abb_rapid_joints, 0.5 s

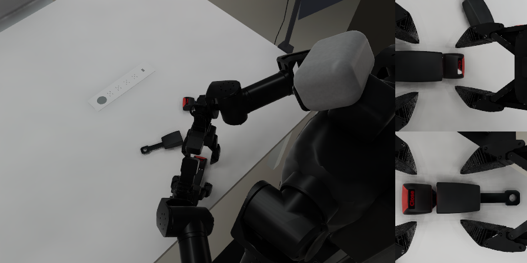R joints -53 -13 82 -82 18 35 72, 385 56 22, -12 19 -98, 86 50 -1, 73. L joints 11 42 -21 -120 7 41 -32, 344 122 22, 34 -58 -74, -87 -50 0, 74. Camera -40 489 1216, 37 -37 -85, -70 -71 0
T_ROB_R: MoveAbsJ [-53.4,-12.8,81.6,-82.3,17.9,35.1,72.1], vmax, fine, tool0;
T_ROB_R: g_MoveTo 72.7;
T_ROB_L: MoveAbsJ [10.5,41.7,-21.4,-120.1,6.8,40.9,-32.4], vmax, fine, tool0;
T_ROB_L: g_MoveTo 73.9;

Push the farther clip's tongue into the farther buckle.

T_ROB_R: MoveAbsJ [-61.1,-14.5,84.5,-80.7,18.5,21.2,77.5], vmax, fine, tool0;
T_ROB_R: g_MoveTo 74.0;
T_ROB_L: MoveAbsJ [1.0,45.6,-24.6,-122.1,6.4,46.8,-41.2], vmax, fine, tool0;
T_ROB_L: g_MoveTo 74.3;
